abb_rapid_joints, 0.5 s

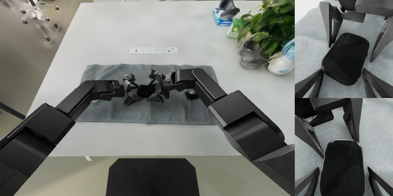R joints -31 9 31 -58 -14 63 29, 552 18 22, 5 77 -64, 99 -11 -5, 83. L joints 25 -24 -37 67 19 -50 -14, 550 71 18, 26 -80 -54, -95 -30 0, 68. Torso joints 64. Base. Camera 215 27 557, 49 1 -87, 0 -100 -1
T_ROB_R: MoveAbsJ [-31.0,9.4,31.4,-58.1,-14.4,62.8,28.7], vmax, fine, tool0;
T_ROB_R: g_MoveTo 83.4;
T_ROB_L: MoveAbsJ [25.1,-24.1,-36.7,67.3,19.3,-50.0,-13.5], vmax, fine, tool0;
T_ROB_L: g_MoveTo 67.6;
Set_torso [64.1];
Set_base [0.0,0.0,0.0];

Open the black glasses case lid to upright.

T_ROB_R: MoveAbsJ [-31.2,9.4,31.6,-57.7,-13.9,62.8,27.7], vmax, fine, tool0;
T_ROB_R: g_MoveTo 83.2;
T_ROB_L: g_MoveTo 57.8;
